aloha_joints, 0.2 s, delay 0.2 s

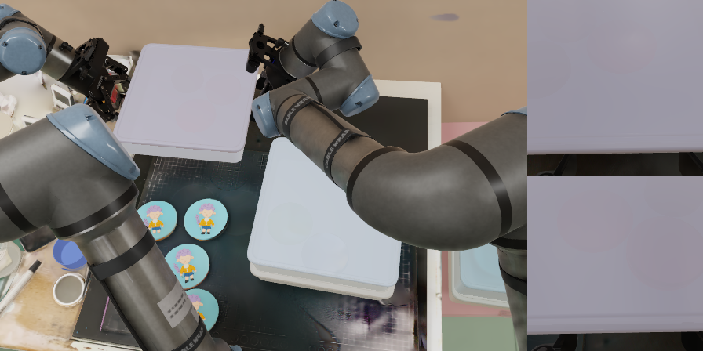R joints -61 -131 -79 -39 118 -52, 699 129 112, 5 57 -82, 100 -8 0, 87. L joints -56 -132 -65 -98 62 135, 685 403 118, -4 -60 -80, -100 8 -1, 87. Camera 13 -7 987, 49 10 -86, 6 -99 -8
[-0.969, -2.312, -1.133, -1.706, 1.077, 2.362, 1.00, -1.068, -2.289, -1.387, -0.675, 2.068, -0.903, 1.00]

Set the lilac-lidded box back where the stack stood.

[-0.971, -2.352, -1.159, -1.649, 1.077, 2.363, 0.99, -1.063, -2.343, -1.395, -0.607, 2.071, -0.899, 1.00]
